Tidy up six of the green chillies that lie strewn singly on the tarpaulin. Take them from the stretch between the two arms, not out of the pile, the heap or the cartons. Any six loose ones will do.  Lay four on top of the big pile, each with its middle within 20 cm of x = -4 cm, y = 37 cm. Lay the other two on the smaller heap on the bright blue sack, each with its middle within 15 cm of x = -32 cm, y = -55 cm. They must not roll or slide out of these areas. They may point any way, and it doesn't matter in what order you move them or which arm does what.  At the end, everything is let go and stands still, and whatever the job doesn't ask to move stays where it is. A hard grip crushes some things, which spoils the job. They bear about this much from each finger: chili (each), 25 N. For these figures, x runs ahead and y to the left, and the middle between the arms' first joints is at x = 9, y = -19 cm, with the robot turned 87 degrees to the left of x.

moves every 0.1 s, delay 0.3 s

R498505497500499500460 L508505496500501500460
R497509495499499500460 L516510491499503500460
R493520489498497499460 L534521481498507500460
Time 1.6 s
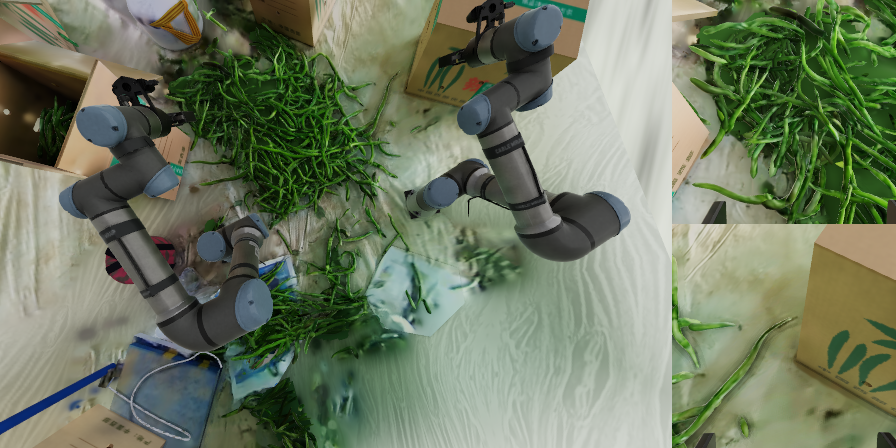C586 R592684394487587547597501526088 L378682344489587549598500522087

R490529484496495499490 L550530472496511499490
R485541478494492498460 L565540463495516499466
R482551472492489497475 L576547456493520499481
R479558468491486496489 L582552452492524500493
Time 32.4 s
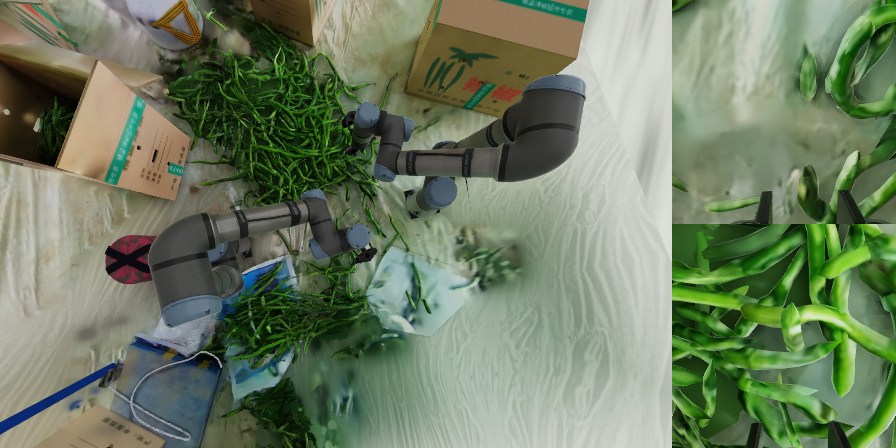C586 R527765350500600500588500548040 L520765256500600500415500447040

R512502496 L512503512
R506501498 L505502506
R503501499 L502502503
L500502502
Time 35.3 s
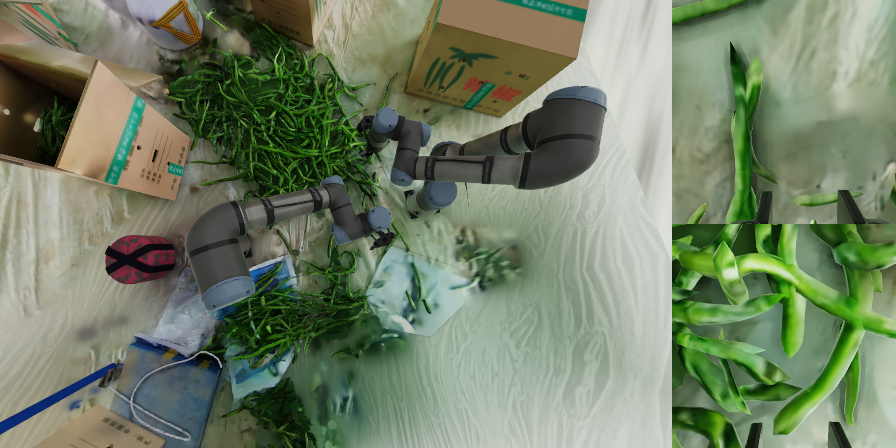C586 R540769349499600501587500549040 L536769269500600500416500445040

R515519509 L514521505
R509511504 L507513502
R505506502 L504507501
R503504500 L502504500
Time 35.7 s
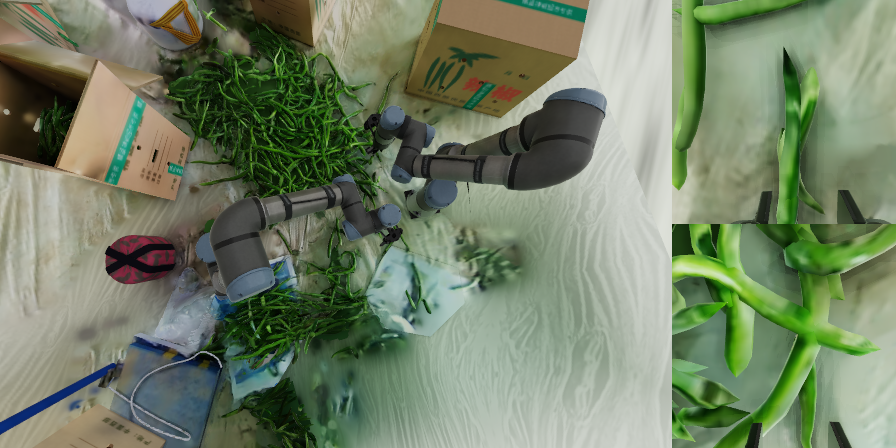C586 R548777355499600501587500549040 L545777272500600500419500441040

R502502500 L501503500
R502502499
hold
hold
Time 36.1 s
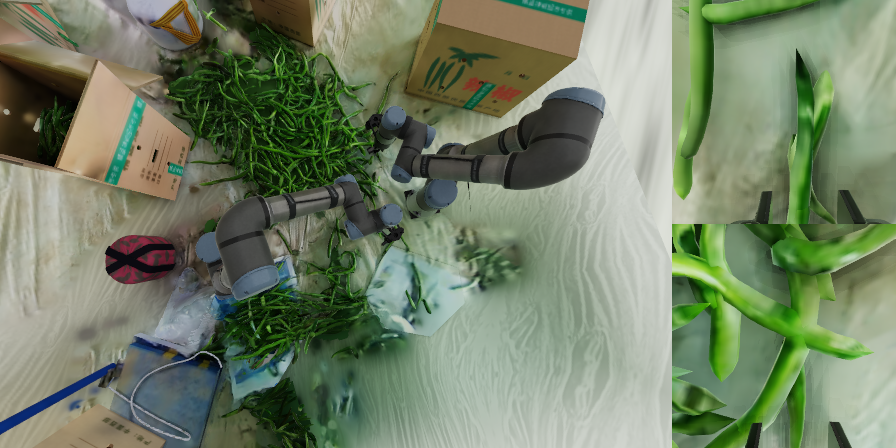C586 R549779356500600501587500549040 L546779272500600500420500440040

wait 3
R498502502 L499502500
R498506504500499500500 L499505500
R497510506500498500500 L500509500
R497513507500497500500 L500514500
R498516506500496500500 L500517500
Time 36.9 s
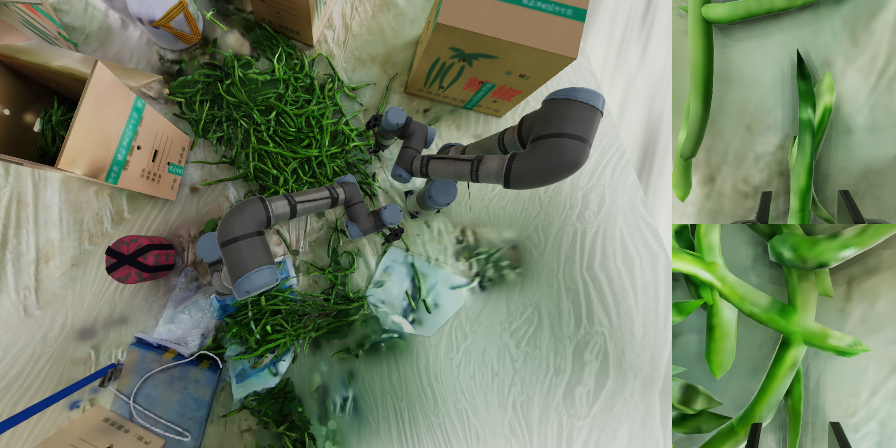C586 R550779356500600500587500549040 L546780272500600500420500440040

R498518504500495500500 L500519500500501500500
R499518502500495500500 L500518500
R500518501500496500500 L499516500
R500513501500497500472 L499512500500501500474
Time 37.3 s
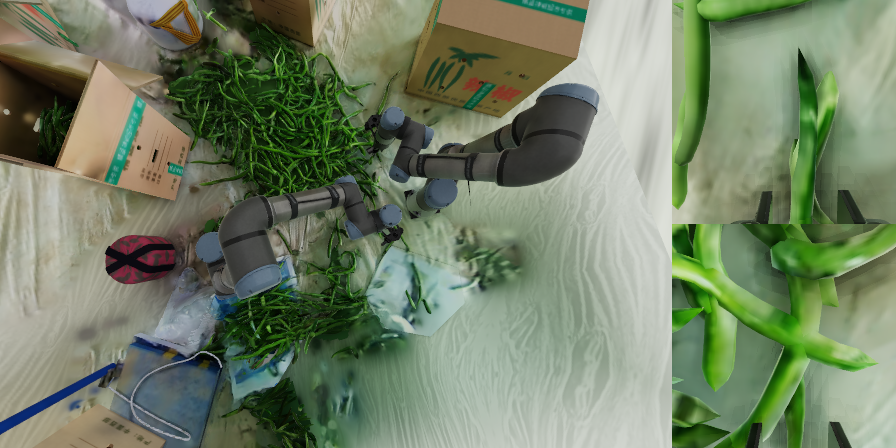C586 R549782357500600500586500551040 L546782272500600500420500440040

R500509501500498500472 L499508500500501500474
R500505501500499500472 L499505500500500500474
R500502501 L500503500
R500501500500500500480 L500502500500500500488
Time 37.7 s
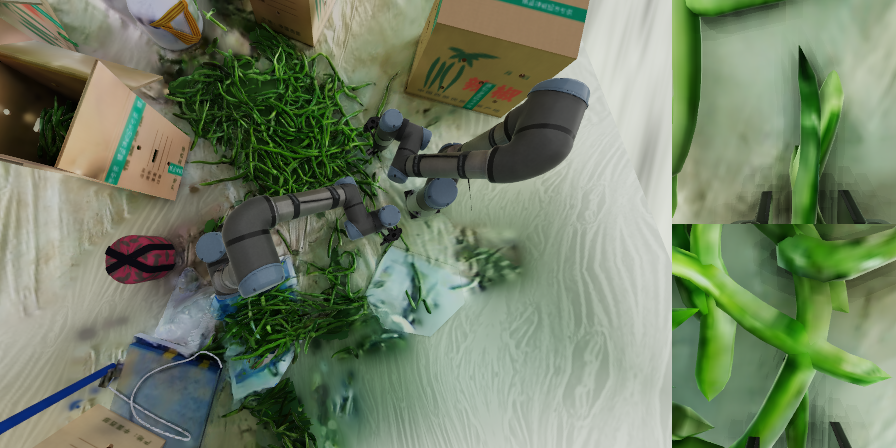C586 R549786357500600500584500554040 L546786272500600500419500441040

R500501500500500500494
hold
hold
hold
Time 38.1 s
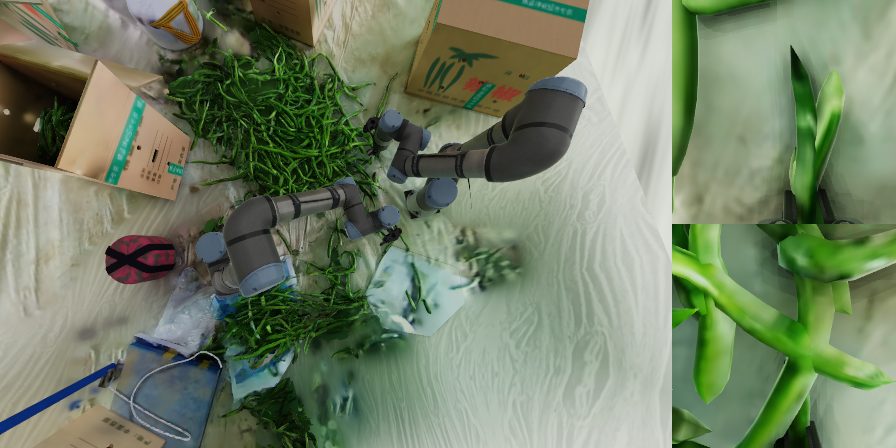C586 R549787357500600500584500555012 L546787272500600500419500441014

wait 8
R500499500500500500508
R500499500500500500508
R500499500500500500508
R500499500500500500508
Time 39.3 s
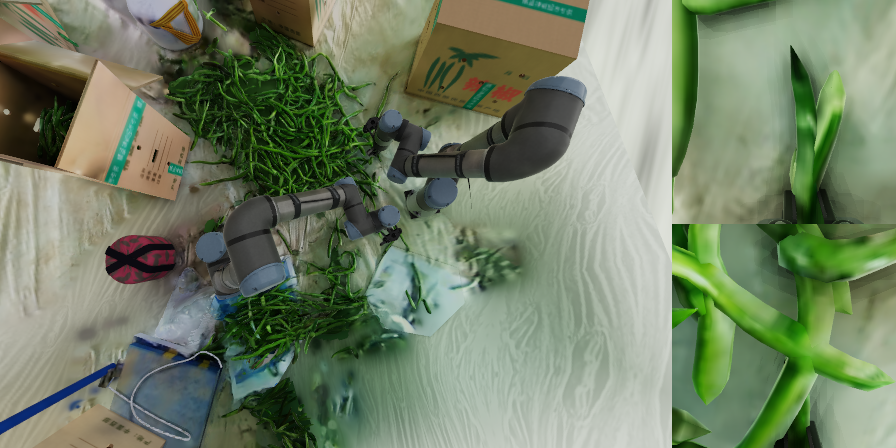C586 R549787357500600500584500555012 L546787272500600500419500441014

R500500501500500500505
hold
hold
hold
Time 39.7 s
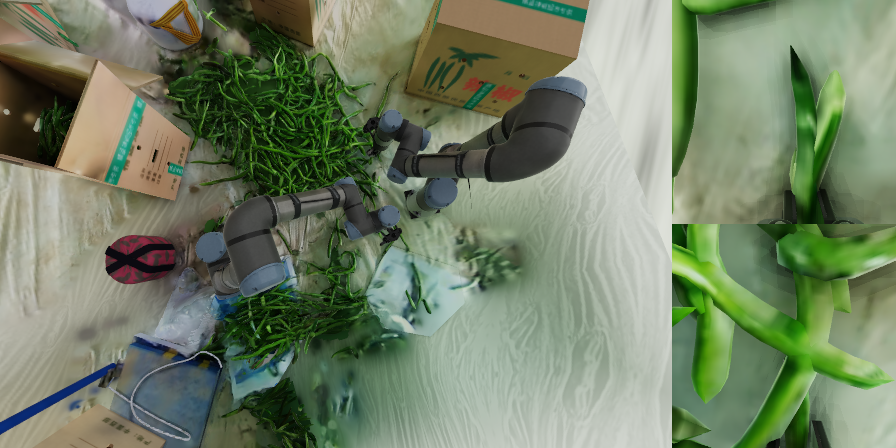C586 R549787357500600500584500555020 L546787272500600500419500441014

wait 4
R500500499500500500491
R500500499500500500491
R500500499500500500491
hold
R500500500500500500495
hold
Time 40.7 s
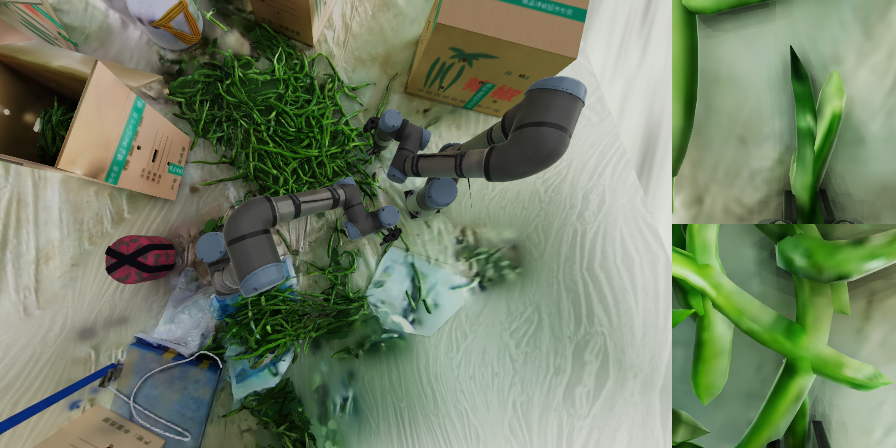C586 R549787358500600500584500555019 L546787272500600500419500441014

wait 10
R500500499500500500508
R500500499500500500508
R500500499500500500508
R500500500500500500508
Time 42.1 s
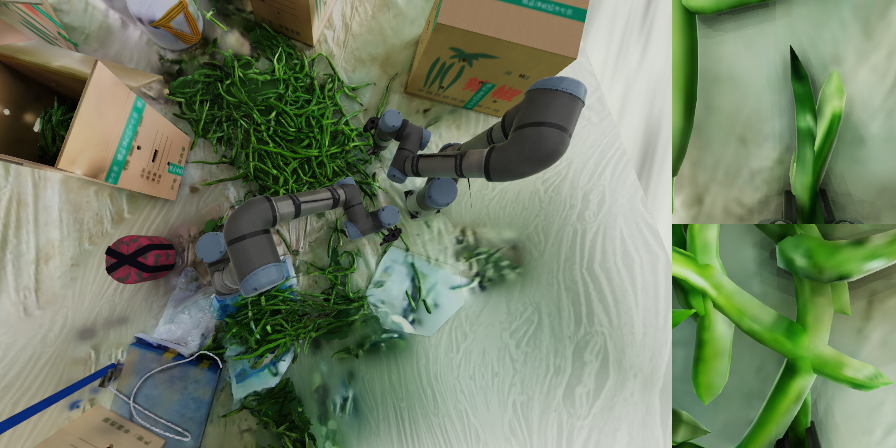C586 R549787358500600500584500555012 L546787272500600500419500441014

hold
hold
hold
hold
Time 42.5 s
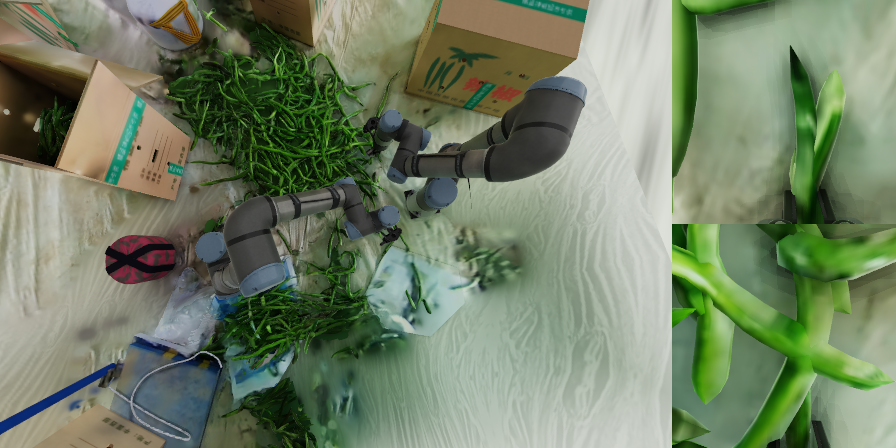C586 R549787357500600500584500555020 L546787272500600500419500441014

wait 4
R500500500500500500491
R500500500500500500491
R500500500500500500491
R500500500
R500500500500500500495
hold
